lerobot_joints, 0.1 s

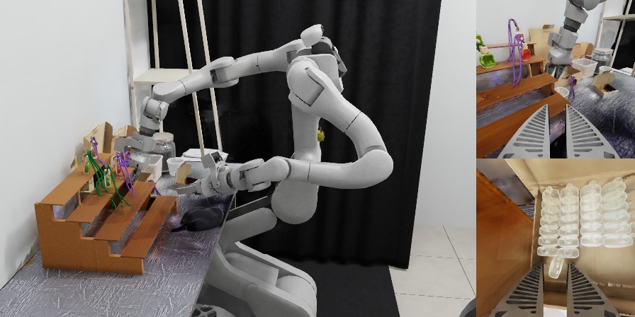R joints -6 -11 -96 -58 144 -33 -50, 370 72 28, 28 20 -94, 6 -98 -19, 43. L joints 141 12 -25 -148 -13 24 -37, 116 193 124, 78 -47 -40, -52 -86 0, 29. Base. Camera -364 1774 831, 17 -92 -34, -98 -19 0
{"right_j1.pos": -6.3, "right_j2.pos": -10.9, "right_j3.pos": -95.8, "right_j4.pos": -58.4, "right_j5.pos": 143.5, "right_j6.pos": -33.4, "right_j7.pos": -49.7, "right_grip.pos": 36, "left_j1.pos": 140.8, "left_j2.pos": 12.0, "left_j3.pos": -25.2, "left_j4.pos": -148.1, "left_j5.pos": -13.1, "left_j6.pos": 24.3, "left_j7.pos": -37.4, "left_grip.pos": 24, "forward.pos": 0.0, "left.pos": 0.0, "turn_left.pos": 0.0}

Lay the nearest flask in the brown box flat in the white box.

{"right_j1.pos": -6.4, "right_j2.pos": -10.8, "right_j3.pos": -95.8, "right_j4.pos": -58.2, "right_j5.pos": 143.6, "right_j6.pos": -33.3, "right_j7.pos": -49.8, "right_grip.pos": 36, "left_j1.pos": 140.8, "left_j2.pos": 12.0, "left_j3.pos": -25.2, "left_j4.pos": -148.1, "left_j5.pos": -13.1, "left_j6.pos": 24.3, "left_j7.pos": -37.4, "left_grip.pos": 25, "forward.pos": -0.2, "left.pos": 0.0, "turn_left.pos": 0.0}
